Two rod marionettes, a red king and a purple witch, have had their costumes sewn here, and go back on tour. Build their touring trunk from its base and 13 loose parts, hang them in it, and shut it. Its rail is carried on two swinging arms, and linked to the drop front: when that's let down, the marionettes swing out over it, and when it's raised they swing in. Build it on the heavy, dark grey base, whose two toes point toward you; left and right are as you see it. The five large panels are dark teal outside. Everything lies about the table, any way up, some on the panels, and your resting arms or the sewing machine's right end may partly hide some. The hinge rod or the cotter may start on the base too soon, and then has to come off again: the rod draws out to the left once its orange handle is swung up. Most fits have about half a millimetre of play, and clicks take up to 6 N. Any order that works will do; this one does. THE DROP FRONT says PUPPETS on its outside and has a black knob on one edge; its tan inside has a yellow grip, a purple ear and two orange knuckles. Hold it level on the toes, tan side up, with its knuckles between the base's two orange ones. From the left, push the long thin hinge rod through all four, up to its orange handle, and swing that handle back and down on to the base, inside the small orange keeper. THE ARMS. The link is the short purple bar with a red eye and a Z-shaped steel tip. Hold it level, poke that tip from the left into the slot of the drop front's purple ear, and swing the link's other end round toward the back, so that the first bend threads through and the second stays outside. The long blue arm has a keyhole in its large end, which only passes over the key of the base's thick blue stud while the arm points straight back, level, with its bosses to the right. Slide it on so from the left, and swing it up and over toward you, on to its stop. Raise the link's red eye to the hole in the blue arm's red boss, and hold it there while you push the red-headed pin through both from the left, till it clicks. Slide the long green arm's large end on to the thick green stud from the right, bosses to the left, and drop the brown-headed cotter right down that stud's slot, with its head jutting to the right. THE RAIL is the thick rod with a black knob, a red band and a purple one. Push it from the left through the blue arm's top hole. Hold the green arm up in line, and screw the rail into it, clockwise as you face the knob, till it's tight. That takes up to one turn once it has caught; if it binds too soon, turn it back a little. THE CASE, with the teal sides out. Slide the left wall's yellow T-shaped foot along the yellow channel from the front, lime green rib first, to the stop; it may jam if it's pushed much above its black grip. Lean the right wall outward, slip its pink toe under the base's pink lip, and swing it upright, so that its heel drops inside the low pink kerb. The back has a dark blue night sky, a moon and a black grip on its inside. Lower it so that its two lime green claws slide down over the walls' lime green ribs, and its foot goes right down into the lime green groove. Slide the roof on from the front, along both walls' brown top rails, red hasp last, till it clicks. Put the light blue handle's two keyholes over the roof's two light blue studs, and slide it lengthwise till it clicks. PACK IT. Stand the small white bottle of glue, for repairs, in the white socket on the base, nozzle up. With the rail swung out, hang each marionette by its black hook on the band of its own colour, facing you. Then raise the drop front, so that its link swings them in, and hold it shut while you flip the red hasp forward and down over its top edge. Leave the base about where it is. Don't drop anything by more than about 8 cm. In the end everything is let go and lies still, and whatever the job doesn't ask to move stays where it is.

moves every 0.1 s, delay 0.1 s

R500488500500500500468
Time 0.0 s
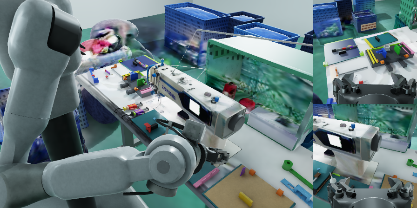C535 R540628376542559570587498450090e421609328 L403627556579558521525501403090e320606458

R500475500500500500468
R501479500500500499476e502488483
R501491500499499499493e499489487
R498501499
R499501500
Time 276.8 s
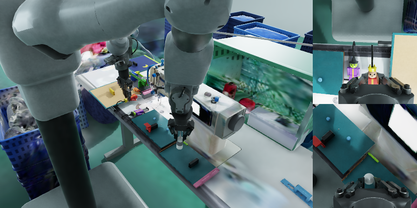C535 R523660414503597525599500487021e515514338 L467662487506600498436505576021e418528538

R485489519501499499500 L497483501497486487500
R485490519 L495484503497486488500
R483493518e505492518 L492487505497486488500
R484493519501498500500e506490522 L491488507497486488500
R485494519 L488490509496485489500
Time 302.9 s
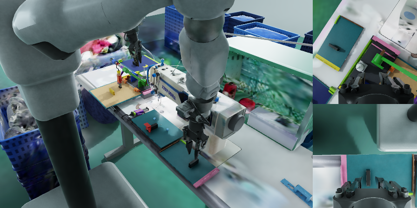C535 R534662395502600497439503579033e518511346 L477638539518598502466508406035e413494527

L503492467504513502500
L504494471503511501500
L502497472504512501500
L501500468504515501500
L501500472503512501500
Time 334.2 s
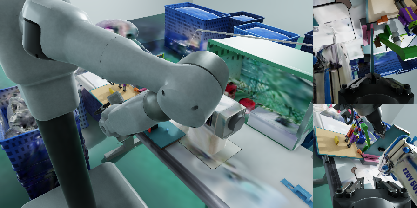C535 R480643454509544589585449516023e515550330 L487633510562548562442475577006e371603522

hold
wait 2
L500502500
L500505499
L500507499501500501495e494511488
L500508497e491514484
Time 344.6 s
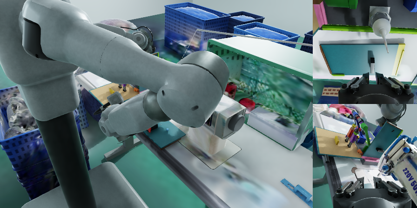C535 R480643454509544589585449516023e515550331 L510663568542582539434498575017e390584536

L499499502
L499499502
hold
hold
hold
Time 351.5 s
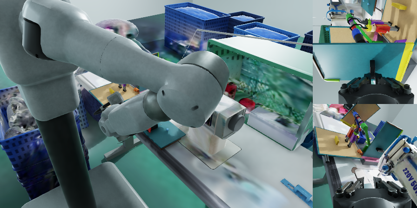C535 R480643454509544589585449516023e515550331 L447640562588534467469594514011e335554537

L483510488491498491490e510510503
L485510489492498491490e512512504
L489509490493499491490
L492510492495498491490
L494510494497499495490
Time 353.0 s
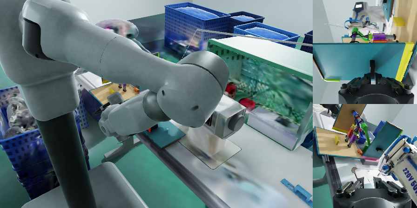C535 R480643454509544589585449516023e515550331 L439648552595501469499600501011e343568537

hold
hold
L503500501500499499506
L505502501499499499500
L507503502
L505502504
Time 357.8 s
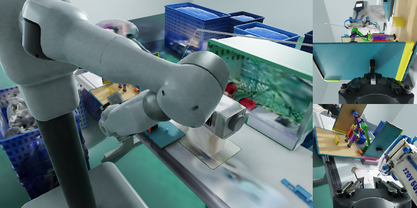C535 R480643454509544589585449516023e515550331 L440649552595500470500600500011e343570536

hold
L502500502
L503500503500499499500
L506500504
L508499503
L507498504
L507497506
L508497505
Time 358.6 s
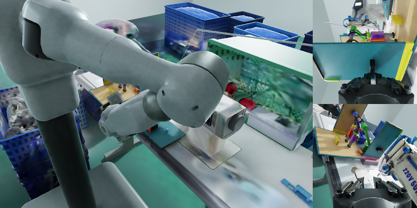C535 R480643454509544589585449516023e515550331 L441649553596500471500600500011e344571536

L509497505
L508497505
L507498503e499505497
L506498502e498504497
L505498502
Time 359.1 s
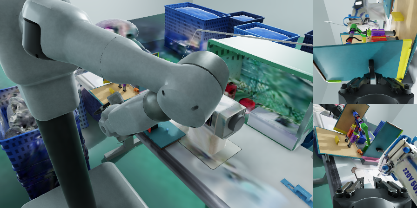C535 R480643454509544589585449516023e515550331 L443649554595500470500600500012e344572536

L504499501
L504499501
L503499501
L503499501
L503499501
L503499501
L503499501
L503499501
L503499500
L503499500
L501499500
L499500499
L498500498
L496499498
L496499498
L497499499
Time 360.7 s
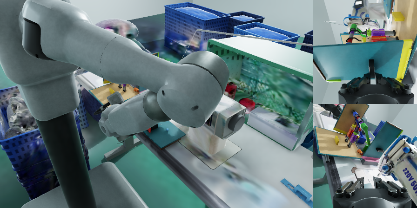C535 R480643454509544589585449516023e515550331 L442649554596500471500600500012e343572536

hold
hold
hold
L499499498
L498499497500499501500
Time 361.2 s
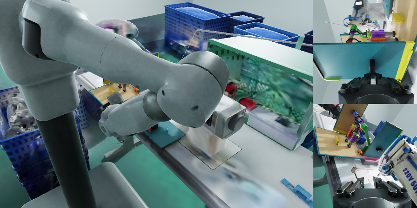C535 R480643454509544589585449516023e515550331 L442649554596500471500600500011e343572535

L497499496
L497499496500498501500
L499500498
hold
hold
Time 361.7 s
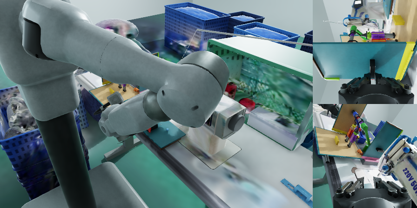C535 R480643454509544589585449516023e515550331 L440649552596501473499600500011e341570535

hold
L502499501500499499500
L504498503
L505499503
L506499503
L507499504
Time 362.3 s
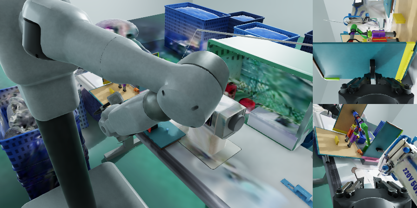C535 R480643454509544589585449516023e515550331 L441649553596500474500600500011e341570535

L507499505
L507499505
L506499505
L505499504
L504499503
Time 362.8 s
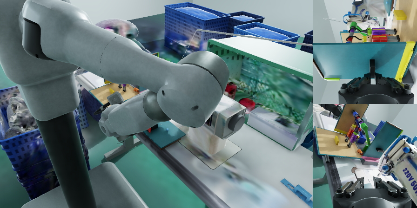C535 R480643454509544589585449516023e515550331 L443649555596500474500600500011e342571535

L503499502e498504497
L502499502e498504497
L501498502
L501499501
L501499501
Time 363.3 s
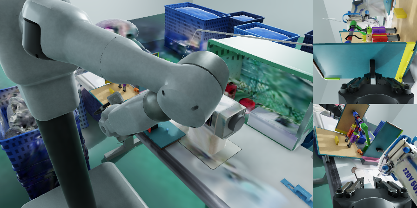C535 R480643454509544589585449516023e515550331 L444649555596501474499600500011e342572535

hold
hold
L502499502
L504499503
L505500504
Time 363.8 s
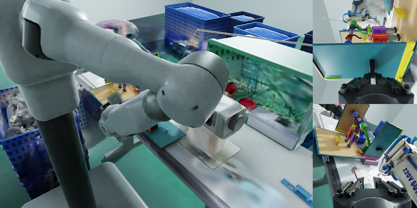C535 R480643454509544589585449516023e515550331 L444649555596500474500600500011e342573535

L506500504
L512499509
L517499513
L522500515
L522500515
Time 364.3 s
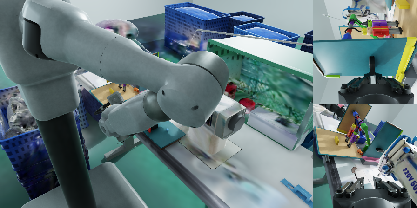C535 R480643454509544589585449516023e515550331 L449649559596500474500600500011e345575535

L521500516
L518502514500500500506
L511503508
L510502507
L509502507500500501506
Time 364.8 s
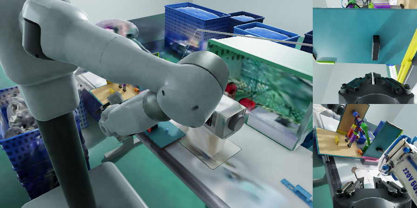C535 R480643454509544589585449516023e515550331 L458648566597499474501600500006e353579536

L511501507
L507503504
L506503504500500501506
L505503503
L504502501
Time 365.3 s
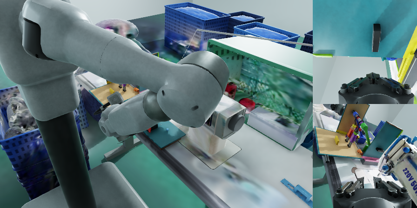C535 R480643454509544589585449516023e515550331 L462648569597499475501600499001e356581536

L503502501501501501506
L504502501
L504502502
L502503500
L500503499
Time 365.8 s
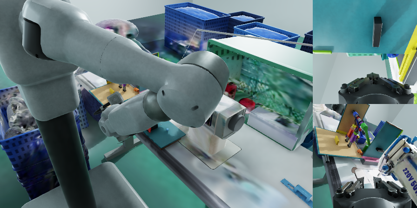C535 R480643454509544589585449516023e515550331 L464648571597499475501600500000e358582536

L499502497
L497502495
L497503495
L497503498
L498504498
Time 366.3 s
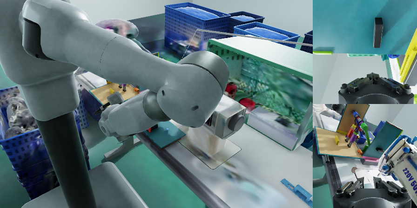C535 R480643454509544589585449516023e515550331 L464647570597499474501600500000e358582536

L498503499
L498503499
L498503499
L498503499
L499502499
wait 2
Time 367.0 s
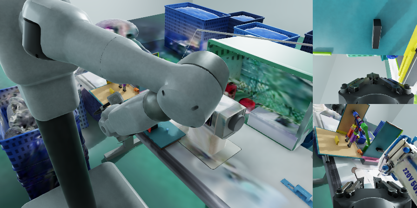C535 R480643454509544589585449516023e515550331 L463648570597500474500600500000e357581536

hold
L489501492500500500526
L478501485500501500526
L471502481499502500520
L473500480499502500506
L474501479
L476500481500502500500
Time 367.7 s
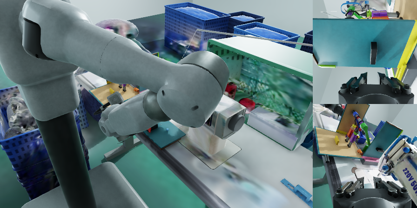C535 R480643454509544589585449516023e515550331 L452649563596501472500600501026e349577536

L485500486
L488500490
L488499490
L487500491500501500500
L491499492
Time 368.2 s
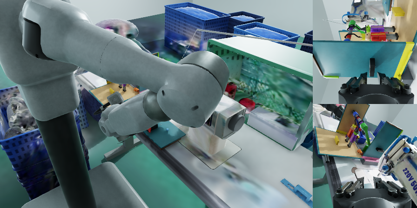C535 R480643454509544589585449516023e515550331 L444649556596501471499600501026e344574535

L493499494
L496500496
L497500497
L498499496
L497499496
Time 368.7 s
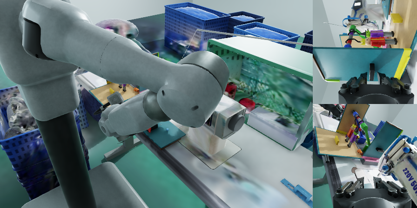C535 R480643454509544589585449516023e515550331 L441649554595501470499600501026e342573535

L497499496
L497499496
L498499496
L499499497
hold
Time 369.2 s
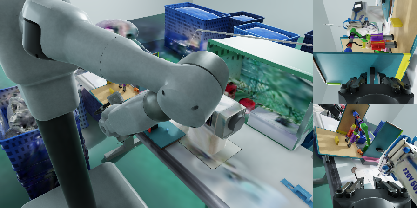C535 R480643454509544589585449516023e515550331 L439649552595501470500600501026e341572535

hold
hold
L500500501500500500493
L500500501500500500493
L500500501500500500486
L500500500500500500487
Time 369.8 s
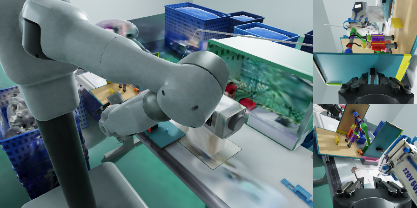C535 R480643454509544589585449516023e515550331 L439649552595501470500600501019e340572535

L500500500500500500489
L500500500499500500492
L500500500500500500495
L500500500500500500495
hold
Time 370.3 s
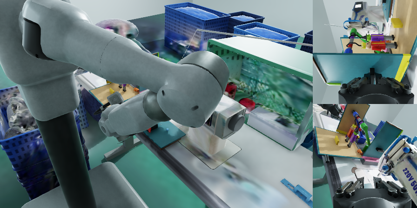C535 R480643454509544589585449516023e515550331 L439649552595501470500600501011e340571535

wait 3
L501500499500497500490
L502499498500494500490
L503500499499496501490
L504500501
L503500502
L504501503
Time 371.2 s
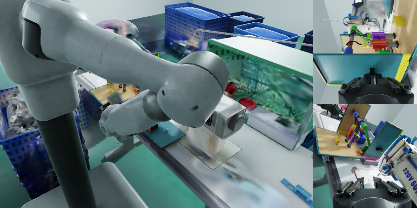C535 R480643454509544589585449516023e515550331 L440649552597501475499600500011e339570534

L505501504
L505501503
L504501503
L505501504
L505501504
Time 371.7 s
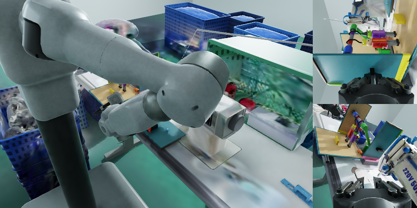C535 R480643454509544589585449516023e515550331 L442649553597500475499600500011e340571534

L503501502
L502501501e497503497
L502501501e497503497
hold
hold
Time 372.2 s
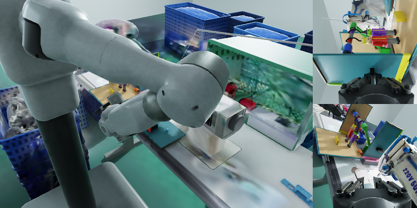C535 R480643454509544589585449516023e515550331 L443649554597501475499600500011e339572534

hold
L502501502501500500504
L504501503
L505501504
L505501504
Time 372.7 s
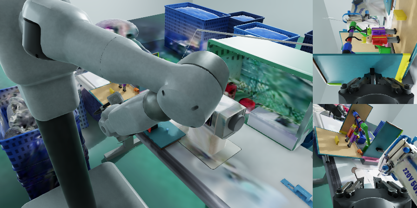C535 R480643454509544589585449516023e515550331 L444649554597500475500600500011e340573534

L511501508
L517501513
L520501515
L518501514
L511501509
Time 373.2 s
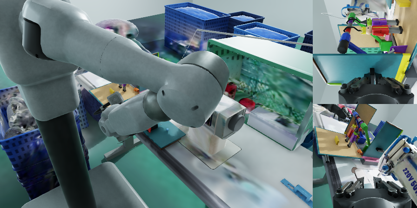C535 R480643454509544589585449516023e515550331 L450649559597500475500600500011e344576535

L510501508
L510500508
L511501508
L507501506
L506501505
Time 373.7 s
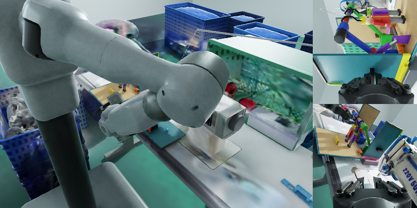C535 R480643454509544589585449516023e515550331 L456649563597500475500600500011e349578535

L505501504
L503501503
L503501503
L504501503
L504501503
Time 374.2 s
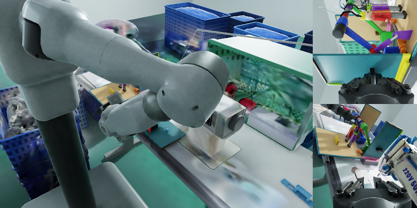C535 R480643454509544589585449516023e515550331 L458649565597500475500600500011e351579535

L503501502
L502501502
L501501501
L500501500
L500501500
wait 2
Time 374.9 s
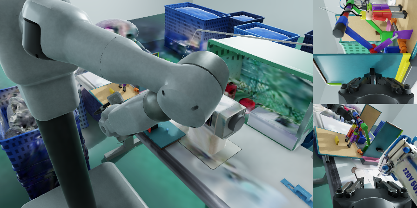C535 R480643454509544589585449516024e515550331 L458649565597500475500600500011e351579535

hold
L500501500500500500514
L500501500500500500509
L500500500500500500507
hold
hold
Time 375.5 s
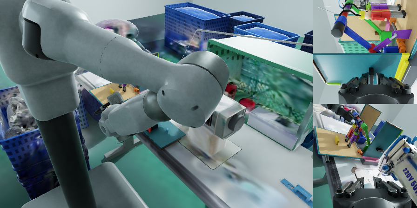C535 R480643454509544589585449516024e515550331 L458649565597501475499600500020e351579535

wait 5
L490500503500500500538
L480500505500500500538
L474502508500499501528
L474503508500499501509
L491492516497495505500
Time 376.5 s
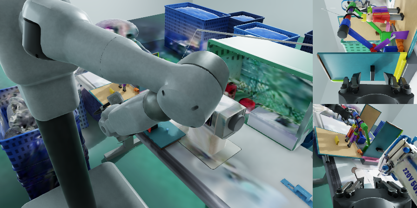C535 R480643454509544589585449516024e515550331 L451648567597500475500600500057e348577535

L507482526494491509500
L515471526491489508500
L517473520489489508500
L513481515487490508500
L511483515487490506500e492477504
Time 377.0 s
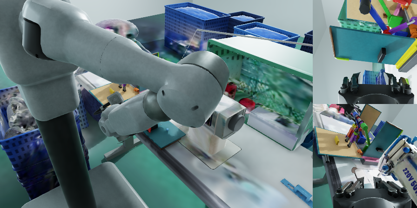C535 R480643454509544589585449516024e515550331 L453642579599514492485598484057e340566536

L509490514486490506500e495482503
L506496514486490506500
L503500514485490505500
L502501515485490505500
L501503517485490505500
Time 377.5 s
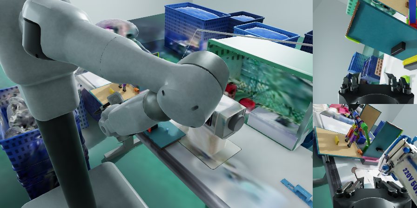C535 R480643454509544589585449516024e515550331 L455640587597523505481589459057e337559537

L501504517485490505500
L501507517485490504500
L500508517485490504500
L500511517485490504500
L502511517485489503500
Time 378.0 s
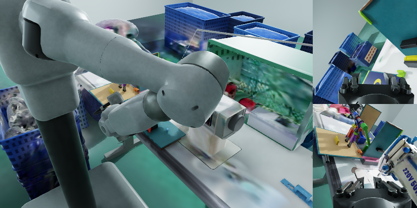C535 R480643454509544589585449516024e515550331 L454645596592535515485570430057e337558537

L502512516486489503500
L502513515486489503500
L503513515486488503500
L504513514486488503500
L505512512486488503500
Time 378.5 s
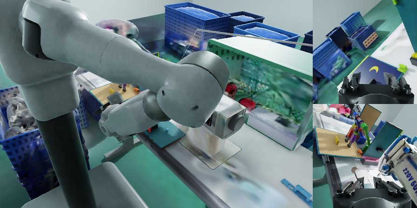C535 R480643454509544589585449516024e515550331 L454653603586546523498548412057e340561538

L505511512486487502500
L505510510487486502500
L505511508487486502500
L507509507488486501500
L508507506489487501500
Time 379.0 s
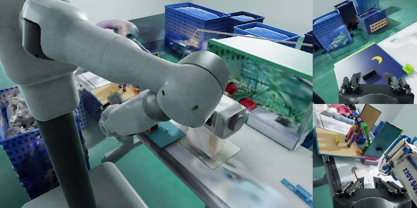C535 R480643454509544589585449516024e515550331 L455660608576557531519525405057e344563539

L505503504493492501500
L505502503494492500500
L504504503493490501500
L507504500493491501500
L507502501493490500500
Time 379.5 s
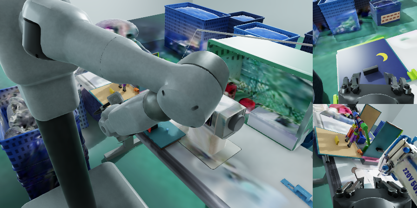C535 R480643454509544589585449516024e515550331 L455664610569563536536513408057e346565540

L506501502492487500500
L506501500494490500500
L506501499493489500500
L503502501491485501500
L505500499494491501500e507499503
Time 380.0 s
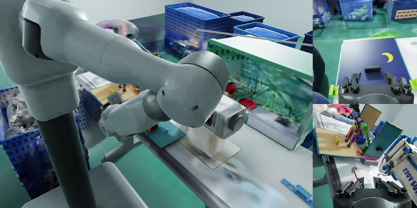C535 R480643454509544589585449516024e515550331 L456665611559569542556502417057e349567540

L506498497e504497503
L502499500
hold
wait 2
L506507504
L509513508
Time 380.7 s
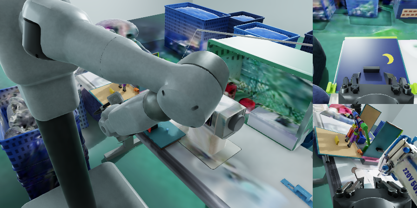C535 R480643454509544589585449516024e515550331 L457666611557571542560499420057e351567541

L510515508
L504508507
L504506506
L506506505
L507507504
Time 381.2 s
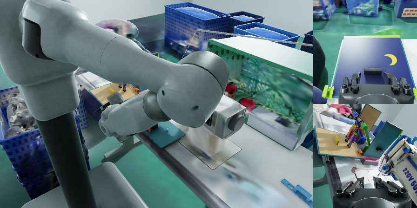C535 R480643454509544589585449516024e515550331 L461671614557571542560499420057e356571541

L505505504
L503504504
L504504503
L504504502
L504503502
